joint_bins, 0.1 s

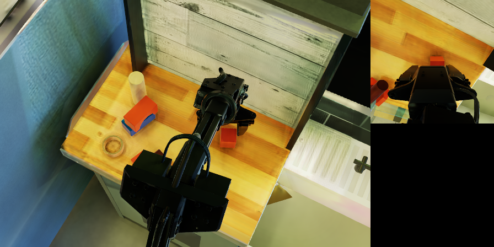R joints 9 37 -3 2 50 -18, 400 59 62, 6 1 -100, 43 -90 2, 46. Camera 64 -42 843, 36 19 -91, 48 -88 0

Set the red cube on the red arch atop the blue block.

127 129 128 128 127 126 229
